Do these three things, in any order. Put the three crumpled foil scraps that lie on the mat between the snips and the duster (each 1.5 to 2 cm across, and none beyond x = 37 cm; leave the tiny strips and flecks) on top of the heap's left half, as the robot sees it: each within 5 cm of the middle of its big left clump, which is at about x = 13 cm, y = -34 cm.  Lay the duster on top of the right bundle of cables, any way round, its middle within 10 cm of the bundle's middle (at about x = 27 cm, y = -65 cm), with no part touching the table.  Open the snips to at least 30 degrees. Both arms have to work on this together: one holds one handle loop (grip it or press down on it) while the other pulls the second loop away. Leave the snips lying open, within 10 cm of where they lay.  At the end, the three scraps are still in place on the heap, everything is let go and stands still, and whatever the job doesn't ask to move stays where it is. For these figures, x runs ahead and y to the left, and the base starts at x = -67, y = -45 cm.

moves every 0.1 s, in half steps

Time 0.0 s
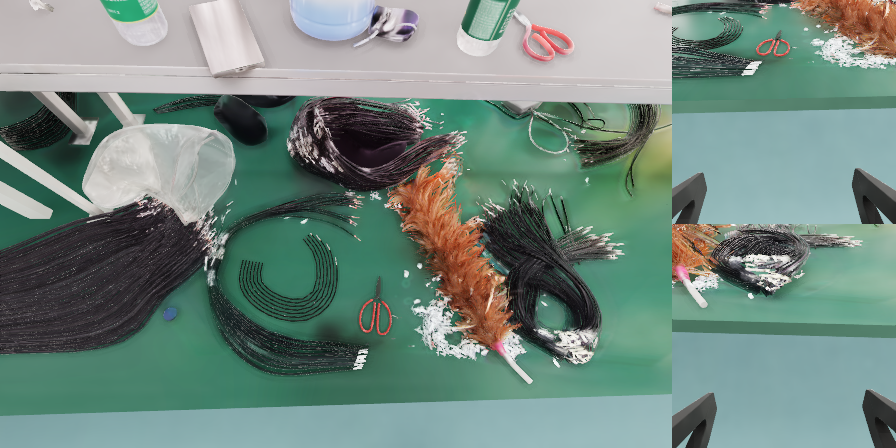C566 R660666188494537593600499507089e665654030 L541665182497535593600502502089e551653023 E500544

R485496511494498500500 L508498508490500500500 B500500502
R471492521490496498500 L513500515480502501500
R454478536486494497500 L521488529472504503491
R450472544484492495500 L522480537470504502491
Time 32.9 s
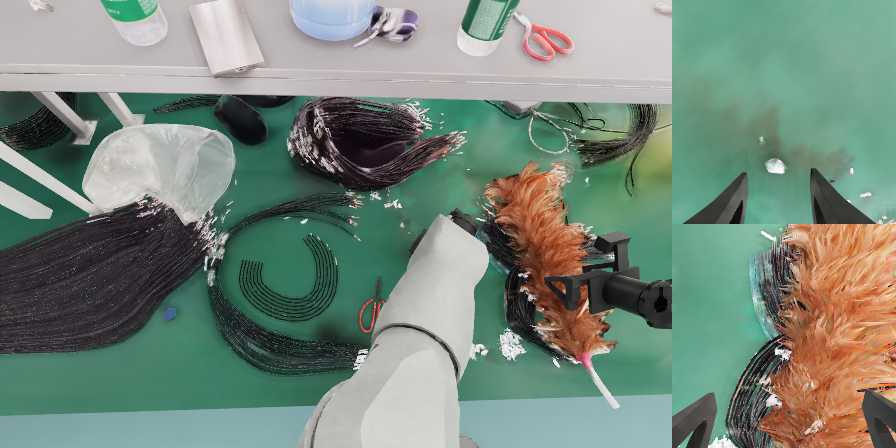C566 R628650291486585551597500525089e711577191 L565685307503600505580501440038e511575227 E500544

hold
L496508496
L494514494
L492518494500500502500
L492518494e503524482
L500510496e503522484
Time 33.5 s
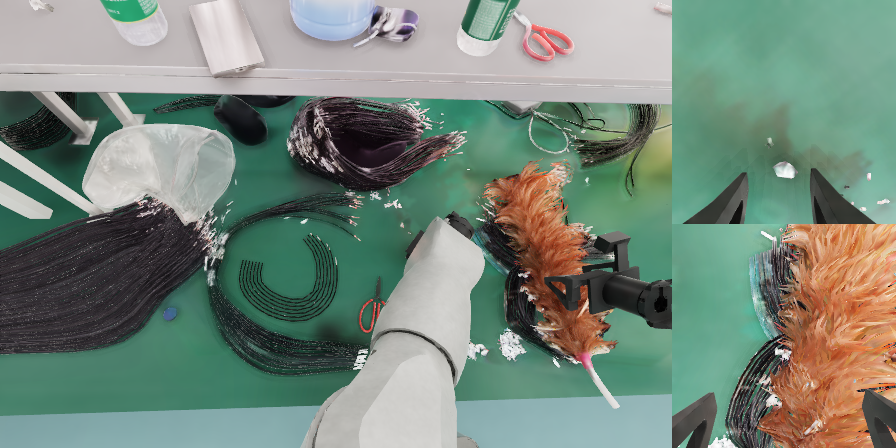C566 R628650291486585551597500525089e711577191 L564688307502600506579502439038e512577225 E500544

L501514490
L497520490
L498514498
L502508500e509516488
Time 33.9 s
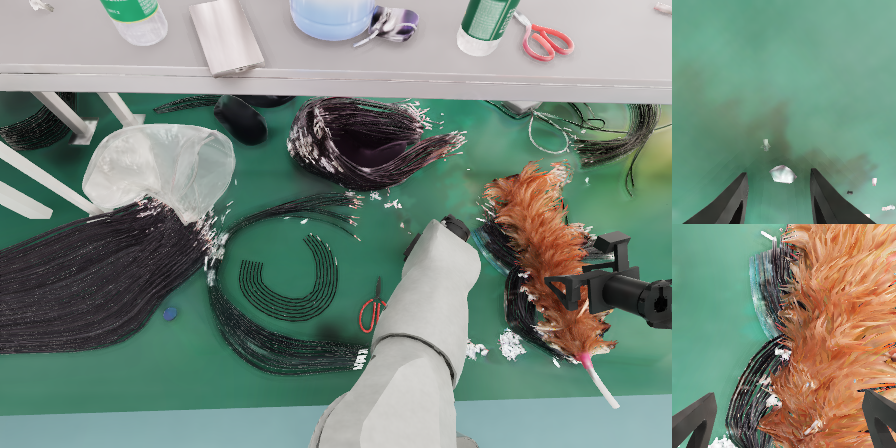C566 R628650291486585551597500525089e711577191 L563690306502600505580501440038e513579224 E500544

L506506498e507514488
L504508492
L500506492
L500506492
L500504492
L500504494
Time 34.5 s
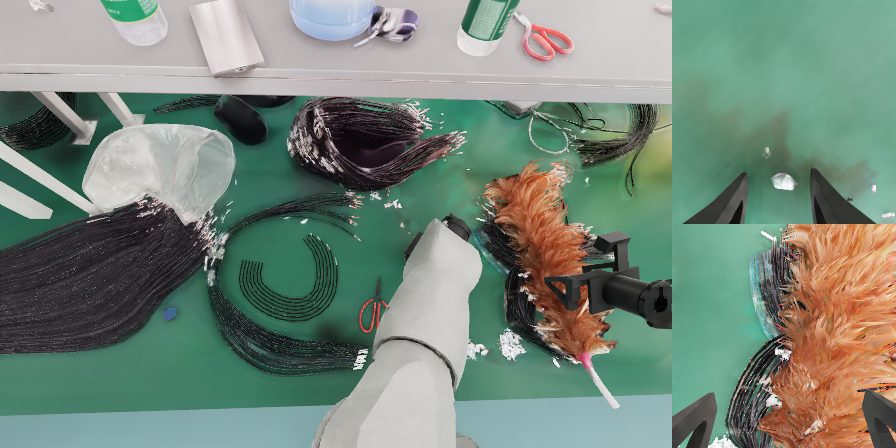C566 R628650291486585551597500525089e711577191 L564690307502600506580502440038e514581223 E500544

L498504494
L500504494
L500504492
L500504492
L498504494500502500495
L498504494500500500495
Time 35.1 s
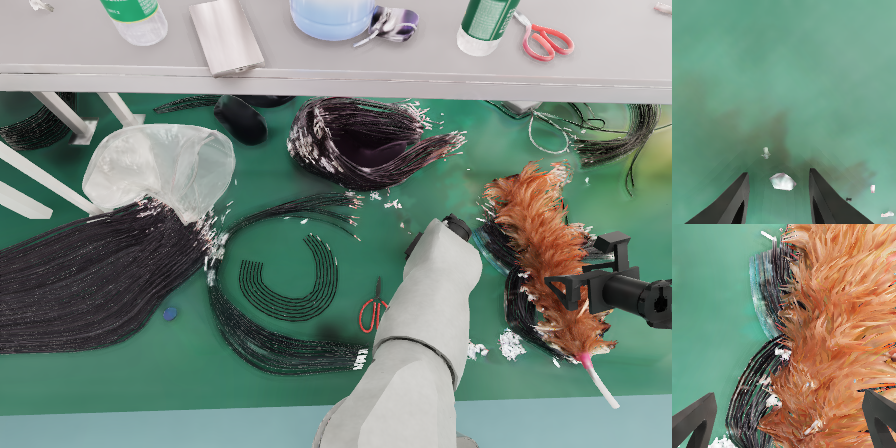C566 R628650291486585551597500525089e711577191 L564690307503600506580501440035e514581223 E500544

L498504494500500502490
L498504496500500502490
L498502496500500500490
L498502496500500500490
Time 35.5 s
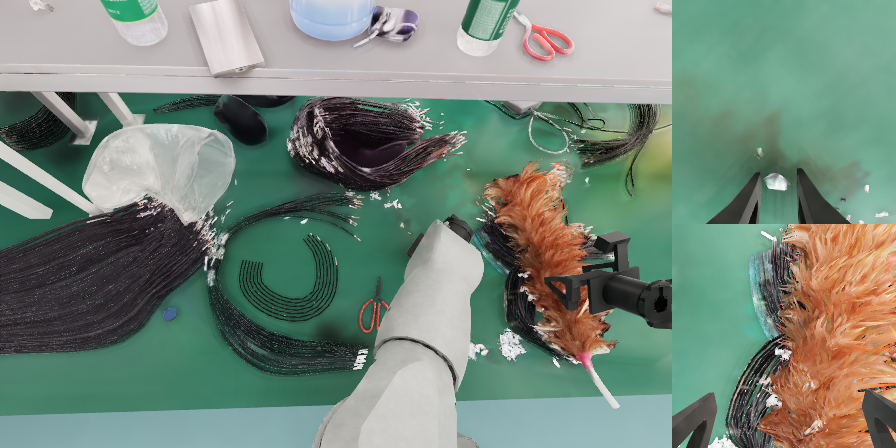C566 R628650291486585551597500525089e711577191 L564690307502600506580502440020e514581223 E500544

L498502496500500500490
L498502496500500500491
L498502496498500500493
L498502496498500500495
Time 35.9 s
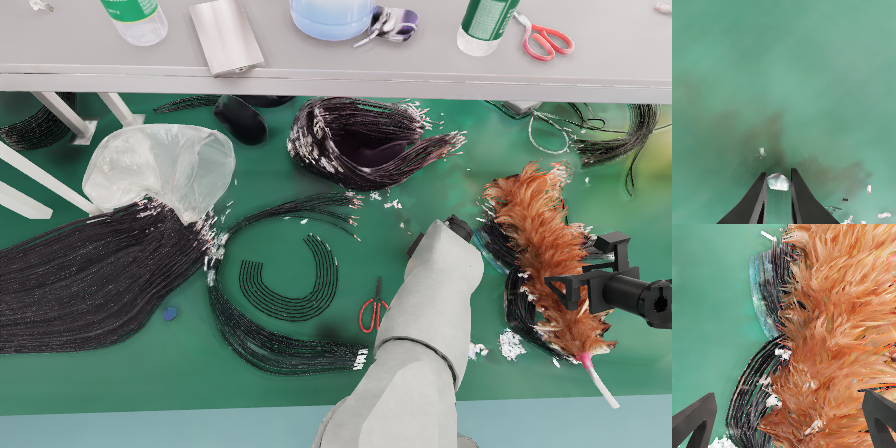C566 R628650291486585551597500525089e711577191 L564690307502600506580502439015e514580223 E500544

L500502496500500500495
L500482496500500500505
L500462496
L500438494
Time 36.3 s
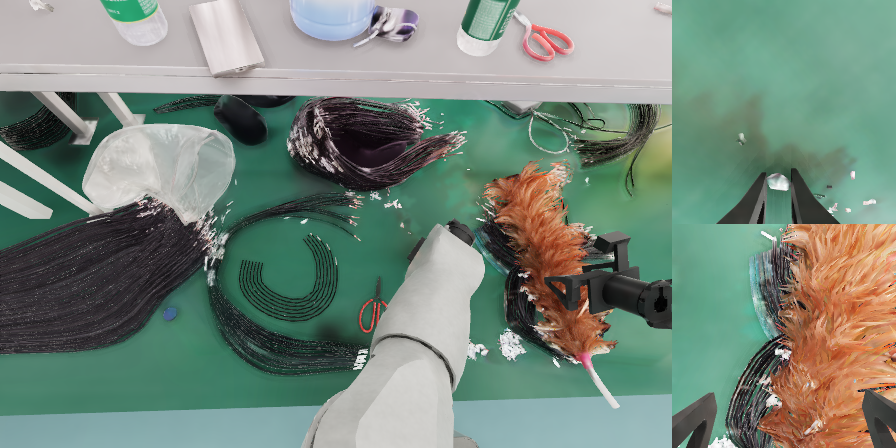C566 R628650291486585551597500525089e711577191 L565690302502600504580501439015e510577225 E500544

L496420508
L504428492508498496500
L512448471510496495500
L511478446506496492500e434526460
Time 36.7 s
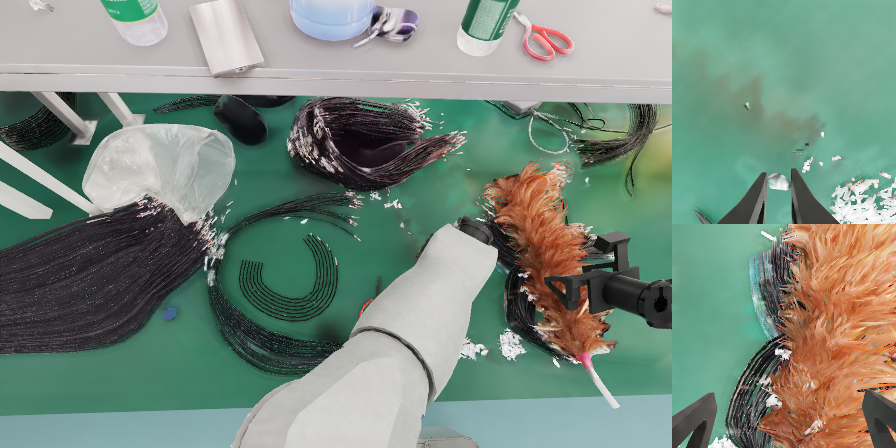C566 R628650291486585551597500525089e711577191 L567677300504599510581503441015e499571225 E500544

L504506422502496496500e441542449
L505512414502494496500
L510502426502496494500
L513492441504496494500
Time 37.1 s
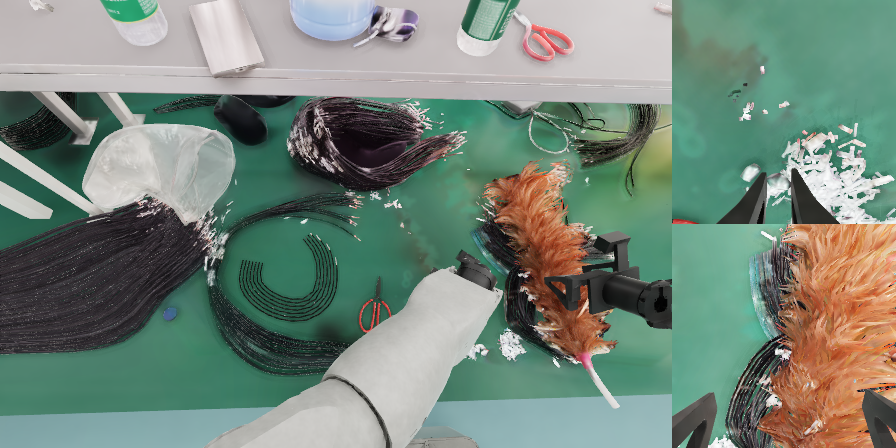C566 R628650291486585551597500525089e711577191 L568682282505599510582502443015e489579216 E500544

L511488448506496496500
L514484457506496494500
L508488468504496496500
L503500482
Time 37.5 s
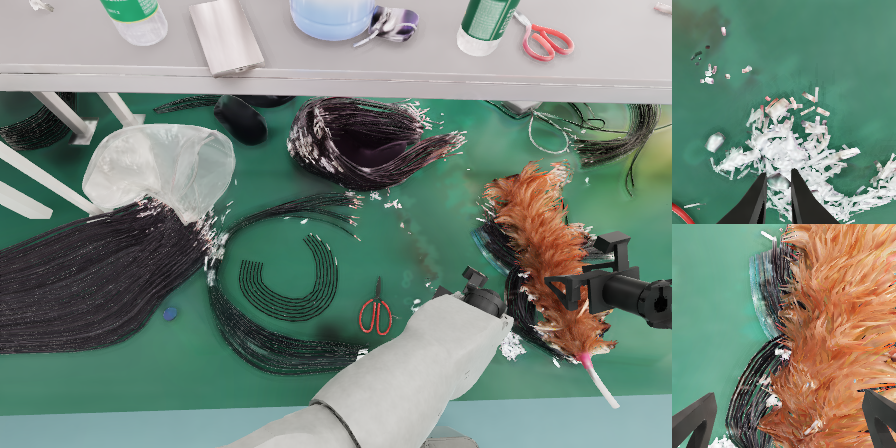C566 R628650291486585551597500525089e711577191 L570680274507599514584502445015e484581212 E500544

L503510488
L504510494
L504506498504498498500
L502504500
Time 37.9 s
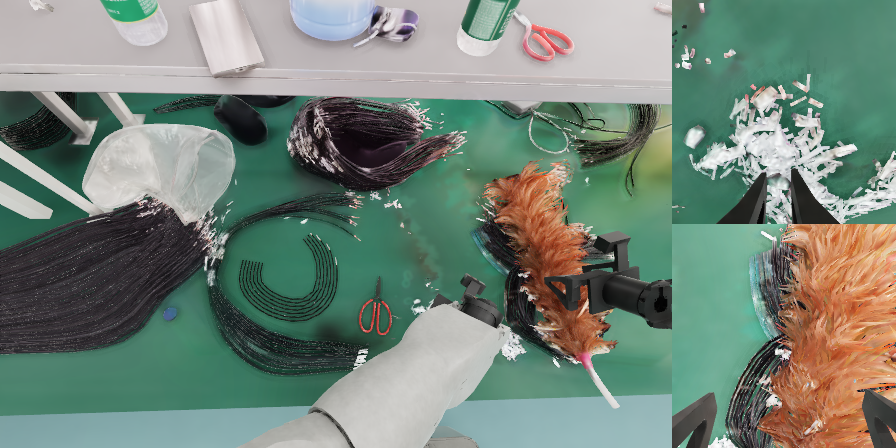C566 R628650291486585551597500525089e711577191 L570684271508599514584501446015e484583211 E500544

L502502500
L502502500
L504502502
L504500502
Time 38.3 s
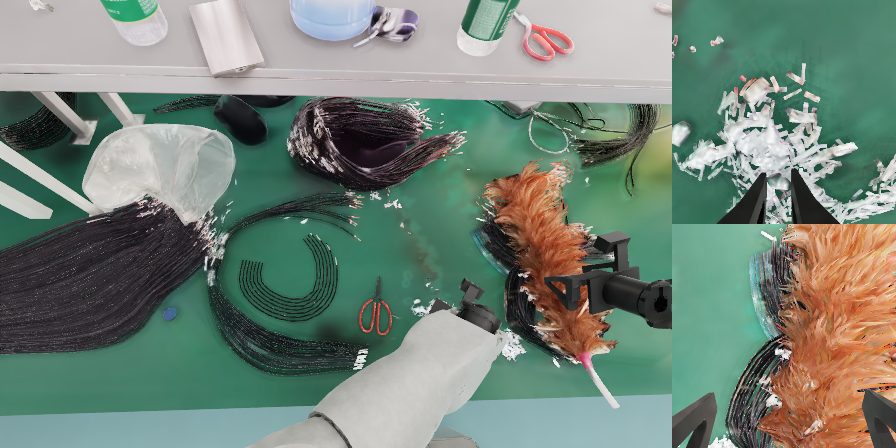C566 R628650291486585551597500525089e711577191 L570686270508599514584501447015e484584209 E500544

L502496506
L503490510e498502494
L501488512e498502496
L502490508
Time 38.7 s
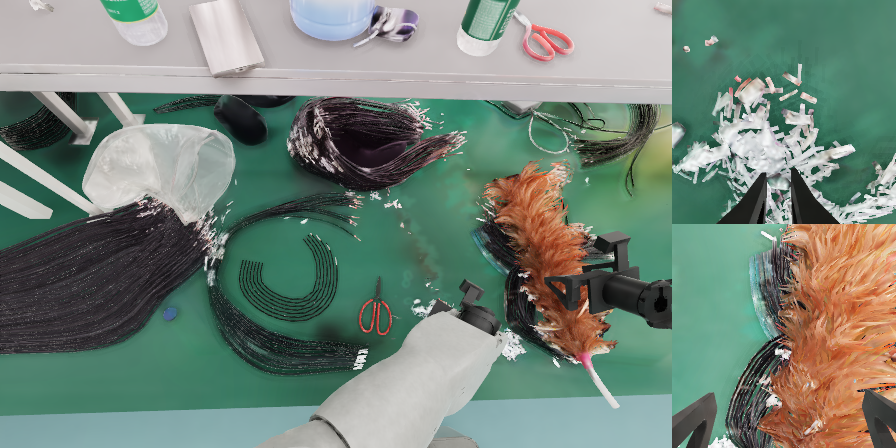C566 R628650291486585551597500525089e711577191 L571687269508599515585501447015e484585209 E500544

L500490508
L502490508
L500492506
L500496504
L500496502
L502496502
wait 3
L498498500500500500514
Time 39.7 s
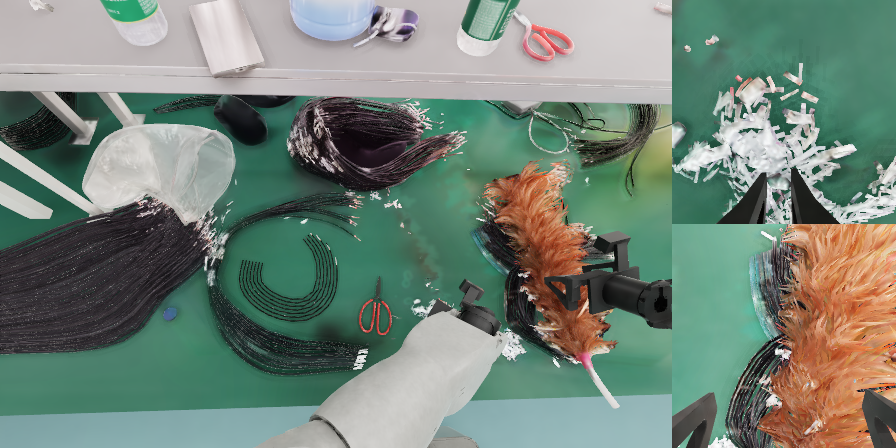C566 R628650291486585551597500525089e711577191 L571687270508599515585501447016e484585209 E500544

L500498500500500500513
L500498500500500498510
hold
hold
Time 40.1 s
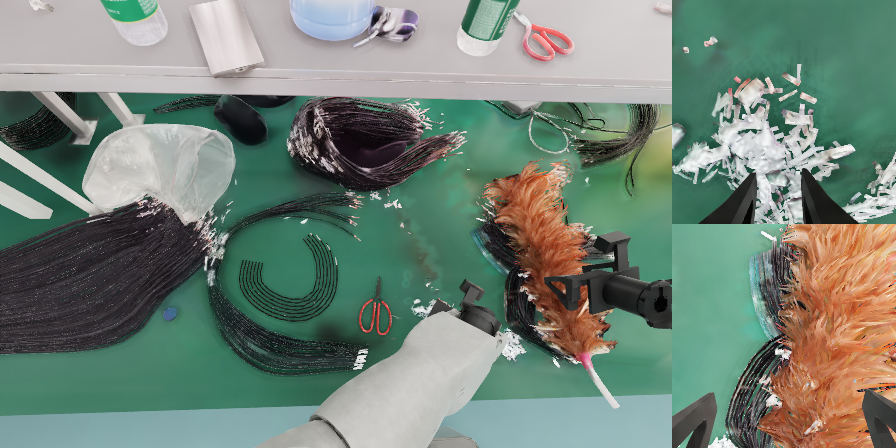C566 R628650291486585551597500525089e711577191 L571687270508599515584501446027e484585209 E500544

hold
hold
L502482500
L500468502502500498500
L496466506500492498500
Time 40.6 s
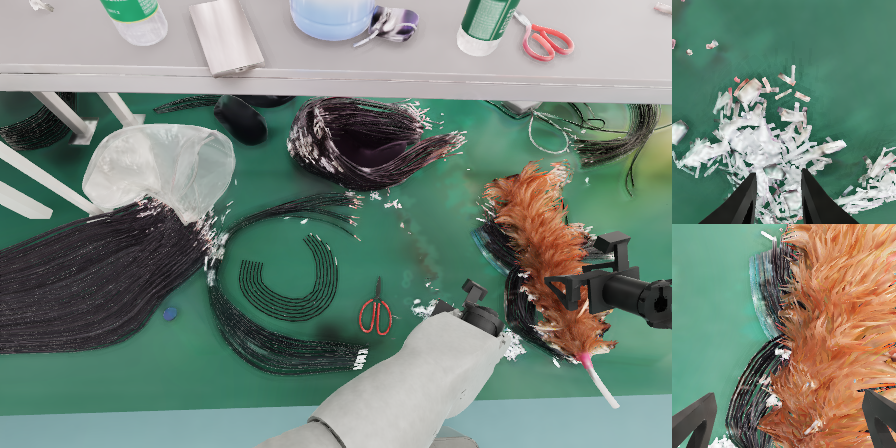C566 R628650291486585551597500525089e711577191 L572685269509598515584501446027e483585208 E500544

L487472513498484500500
L483484519496474500500
L479494519494468502500
L477504517494464502500
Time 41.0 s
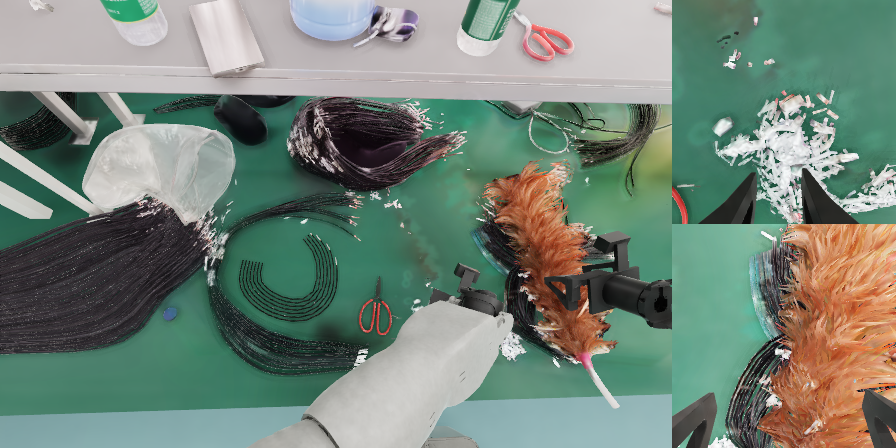C566 R628650291486585551597500525089e711577191 L568679275506599515593500464027e483585208 E500544

L479508515494464502500e508492508
L483506515494466500506e507488514
L483500521494466502506
L482488537498464500505
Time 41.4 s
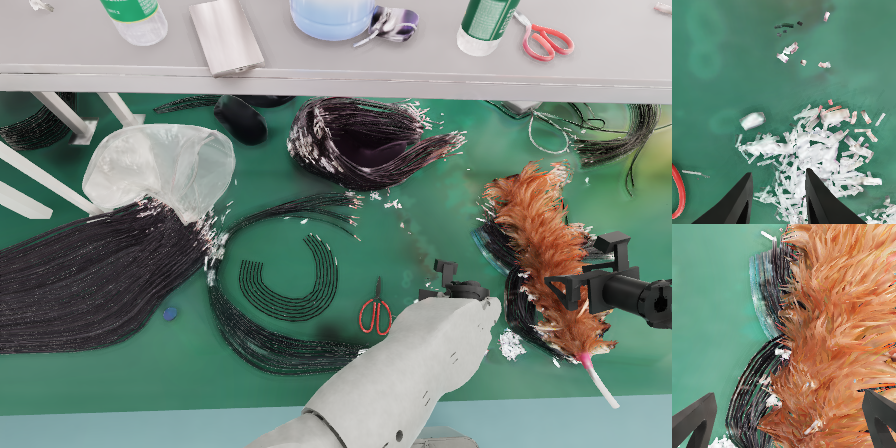C566 R628650291486585551597500525089e711577191 L563681278502599511599500489032e484585209 E500544

L482494529496464500500
L481502519494466502500
L483510513492466502500
L492508506496480500500
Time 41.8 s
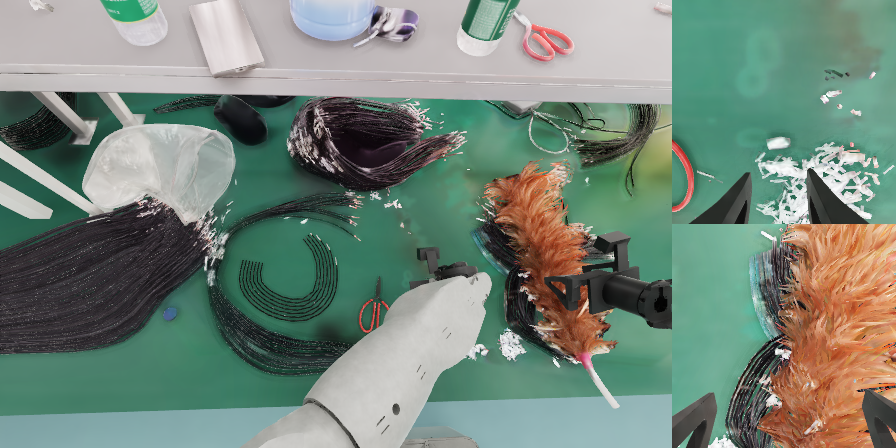C566 R628650291486585551597500525089e711577191 L560682281499600507599500512033e486585210 E500544

L494508508498490502500
L495506516500492500500
L497510512500492500500
L498512506500492500500
